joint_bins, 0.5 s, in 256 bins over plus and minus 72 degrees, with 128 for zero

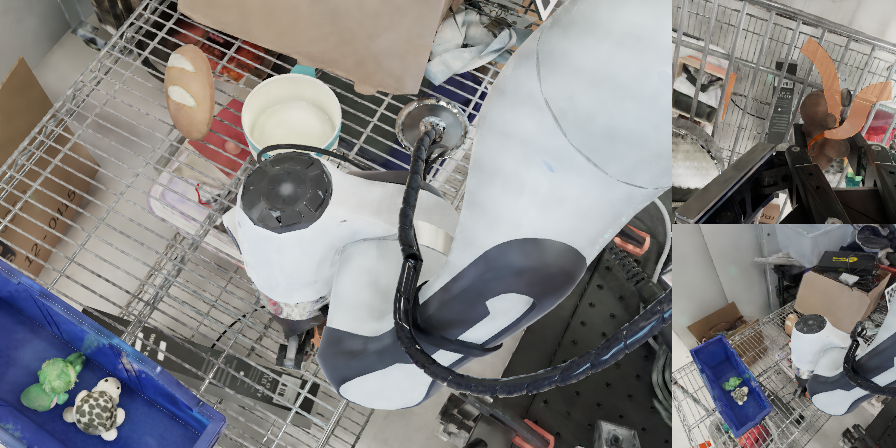R joints 11 41 6 -117 -10 157 2, 550 178 24, -1 0 -100, -39 92 0, 33. Camera 378 373 866, 23 -35 -91, -83 -55 0

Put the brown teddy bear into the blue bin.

147 115 117 142 143 101 207 0
